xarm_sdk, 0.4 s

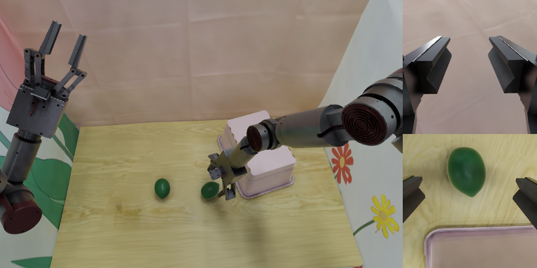R 398 -48 108, 14 22 -97, 95 25 19, 79. L 491 238 647, 59 -51 63, -21 -84 -49, 36. Camera 13 43 993, 55 -6 -83, -11 -99 0
right.set_servo_cartesian([397.5, -48.5, 108.0, 168.6, -9.8, 106.7])
right.set_gripper_position(808)
left.set_servo_cartesian([491.4, 237.9, 646.7, -38.2, -37.2, -168.8])
left.set_gripper_position(371)

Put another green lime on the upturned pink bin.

right.set_servo_cartesian([397.3, -47.5, 106.0, 169.0, -9.7, 106.8])
right.set_gripper_position(827)
left.set_servo_cartesian([491.5, 238.0, 646.5, -38.3, -37.3, -168.8])
left.set_gripper_position(382)
